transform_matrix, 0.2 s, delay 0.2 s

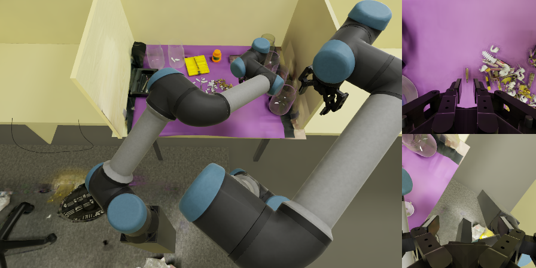R 301 -334 425, -3 1 -100, -85 -52 2, 85. L 666 -237 47, 0 0 -100, -1 100 0, 19. Camera -152 11 1017, 49 0 -87, 1 -100 1
right matrix: 0.522 -0.852 -0.031 0.301 -0.852 -0.523 0.014 -0.334 -0.029 0.019 -0.999 0.425; gripper: 0.085
left matrix: -1.000 -0.006 -0.004 0.666 -0.006 1.000 0.002 -0.237 0.004 0.002 -1.000 0.047; gripper: 0.019

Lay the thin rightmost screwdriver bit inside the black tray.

right matrix: 0.522 -0.852 -0.031 0.301 -0.852 -0.523 0.014 -0.334 -0.028 0.019 -0.999 0.425
left matrix: -1.000 -0.006 -0.003 0.665 -0.006 1.000 0.003 -0.239 0.003 0.003 -1.000 0.028
